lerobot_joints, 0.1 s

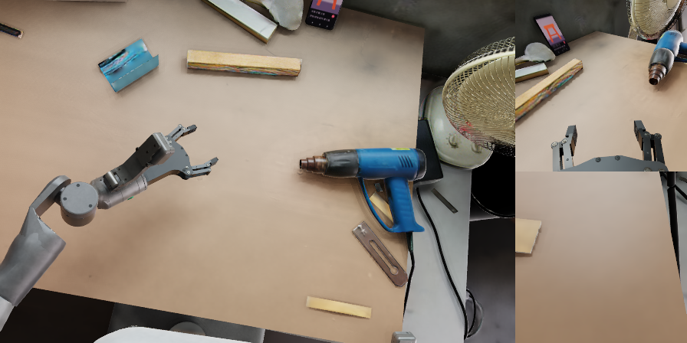R joints -30 61 -57 -76 55 -49 -16, 158 -398 91, 81 11 -58, 13 -99 0, 53. L joints 10 31 21 -104 -20 7 -21, 426 57 293, 67 -70 -26, -73 -69 0, 72. Camera 154 29 1127, 28 -10 -95, 17 -97 15
{"right_j1.pos": -30.0, "right_j2.pos": 60.6, "right_j3.pos": -57.2, "right_j4.pos": -76.0, "right_j5.pos": 54.9, "right_j6.pos": -48.9, "right_j7.pos": -15.7, "right_grip.pos": 73, "left_j1.pos": 9.8, "left_j2.pos": 30.9, "left_j3.pos": 21.4, "left_j4.pos": -103.8, "left_j5.pos": -19.5, "left_j6.pos": 6.8, "left_j7.pos": -20.8, "left_grip.pos": 99}

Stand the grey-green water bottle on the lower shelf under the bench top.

{"right_j1.pos": -29.0, "right_j2.pos": 60.5, "right_j3.pos": -56.9, "right_j4.pos": -75.8, "right_j5.pos": 55.4, "right_j6.pos": -47.9, "right_j7.pos": -15.2, "right_grip.pos": 16, "left_j1.pos": 9.8, "left_j2.pos": 30.9, "left_j3.pos": 21.4, "left_j4.pos": -103.8, "left_j5.pos": -19.5, "left_j6.pos": 6.8, "left_j7.pos": -20.8, "left_grip.pos": 100}
